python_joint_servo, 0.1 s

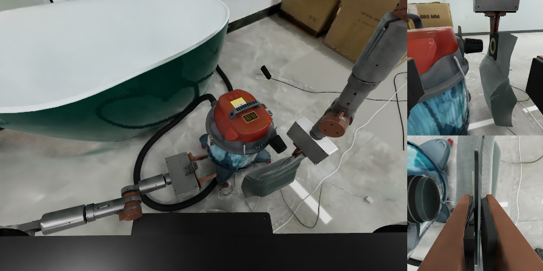R joints 12 89 86 108 139 9 -70, 464 -364 415, 0 0 -100, -87 -50 0, 4. L joints -80 -82 149 -90 -2 -12 6, 415 -25 417, 33 -94 -5, -94 -33 0, 71. Torso joints 163. Base. Camera 155 1 1089, 50 -1 -86, -1 -100 1
right.servo_j([0.207, 1.545, 1.499, 1.887, 2.433, 0.149, -1.213])
right.gripper.move(0.004)
left.servo_j([-1.396, -1.424, 2.596, -1.565, -0.041, -0.206, 0.100])
left.gripper.move(0.071)
torso.move(0.163)
base.move(0.000, 0.000, 0.000)

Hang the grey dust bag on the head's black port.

right.servo_j([0.207, 1.541, 1.503, 1.879, 2.430, 0.140, -1.212])
right.gripper.move(0.000)
left.gripper.move(0.072)
